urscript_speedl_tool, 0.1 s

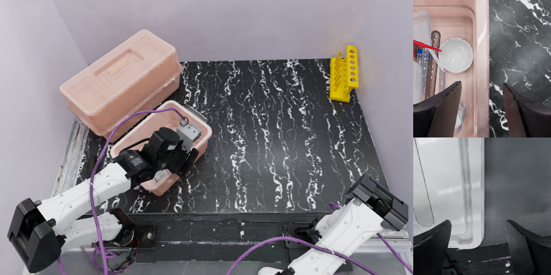R 110 836 -36, -8 93 -35, -97 0 23, 67. L -93 811 390, 47 70 53, 75 0 -67, 53. Camera 941, -3 86 50, 100 3 0

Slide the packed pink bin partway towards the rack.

speedl(in_tool([0.000, 0.000, 0.000, 0.00, 0.00, 0.00]), a=5) # right
rq_move(66) # right
speedl(in_tool([-0.006, -0.004, 0.000, 0.00, 0.00, 0.00]), a=5) # left
rq_move(128) # left
